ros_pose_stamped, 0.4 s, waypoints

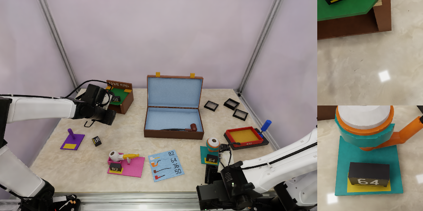R 125 -205 69, 78 -11 -61, -14 -99 1, 59. L 379 269 104, 65 -7 -76, -30 -94 -17, 63. Camera -172 28 638, 76 -1 -65, -1 -100 1
right_pose: {position: {x: 0.1247, y: -0.2053, z: 0.0694}, orientation: {x: 0.895, y: -0.062, z: 0.441, w: 0.034}}
right_gripper: {position: 0.0591}
left_pose: {position: {x: 0.3792, y: 0.2694, z: 0.1036}, orientation: {x: -0.921, y: 0.173, z: -0.348, w: 0.027}}
left_gripper: {position: 0.0635}

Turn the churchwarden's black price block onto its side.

right_pose: {position: {x: 0.1247, y: -0.2051, z: 0.0698}, orientation: {x: 0.895, y: -0.062, z: 0.441, w: 0.033}}
right_gripper: {position: 0.0602}
left_pose: {position: {x: 0.3397, y: 0.2775, z: 0.0910}, orientation: {x: -0.941, y: 0.279, z: -0.187, w: 0.047}}
left_gripper: {position: 0.0702}
